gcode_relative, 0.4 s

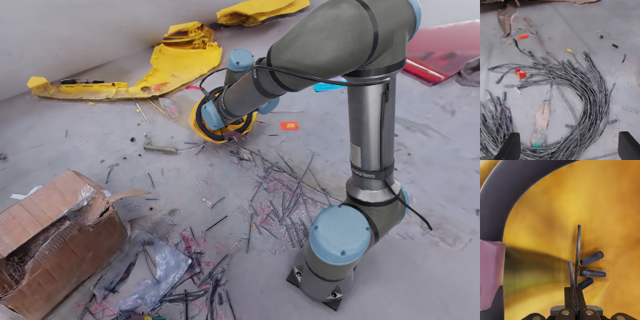R 523 -690 54, 30 -9 -95, 91 -28 31, 3. L 378 433 435, 52 0 -86, -2 -100 -2, 87. Camera -16 7 795, 39 -56 -73, -83 -56 -1

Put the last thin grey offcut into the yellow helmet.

T1 G91 G1 X-0.8 Y0.9 Z2.9 A0.0 B0.0 C0.0 S19.9
